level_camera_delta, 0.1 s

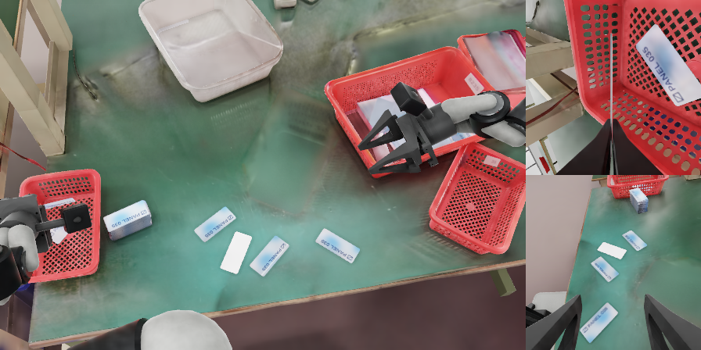R 180 635 426, -86 46 -24, -20 13 97, 51. L -422 758 388, -21 69 70, 11 72 -68, 1. Camera 850, 0 85 52, 100 0 0

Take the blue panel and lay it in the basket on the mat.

R503501501500500499501 L500530505499501500499
